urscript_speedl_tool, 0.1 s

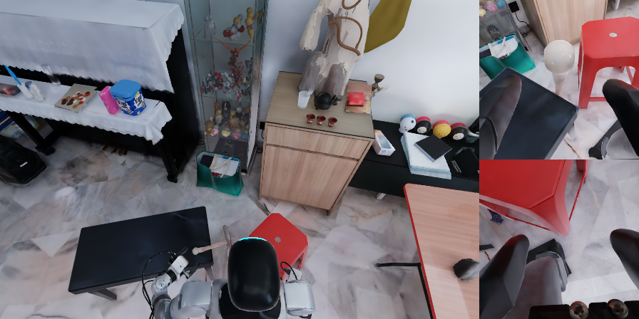R 228 1256 266, 15 88 44, 91 5 -40, 69. L -213 1074 333, 54 43 72, 74 16 -65, 69. Camera 1797, 0 77 64, 100 0 0

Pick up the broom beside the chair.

speedl(in_tool([0.000, 0.000, 0.000, 0.00, 0.00, 0.00]), a=5) # right
rq_move(0) # right
speedl(in_tool([-0.009, -0.003, 0.052, -0.02, -0.02, -0.02]), a=5) # left
rq_move(0) # left
